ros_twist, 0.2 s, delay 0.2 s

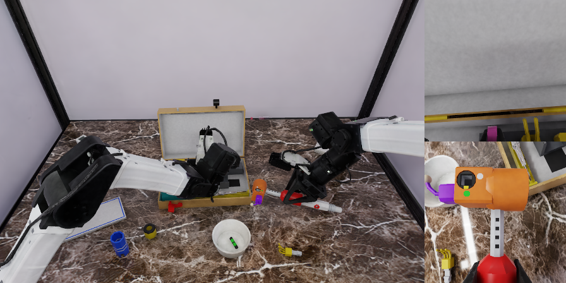R 294 -189 88, -3 60 -80, 94 -25 -23, 30. L 454 29 60, 90 8 -43, 5 -100 -8, 7. Camera -169 -1 663, 76 0 -65, 0 -100 -1

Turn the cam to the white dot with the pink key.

right_twist: {linear: {x: 0.002, y: 0.033, z: 0.002}, angular: {x: 0.01, y: 0.01, z: 0.04}}
right_gripper: {position: 0.017}
left_twist: {linear: {x: -0.004, y: 0.002, z: 0.048}, angular: {x: 0.00, y: 0.04, z: -0.29}}
left_gripper: {position: 0.001}
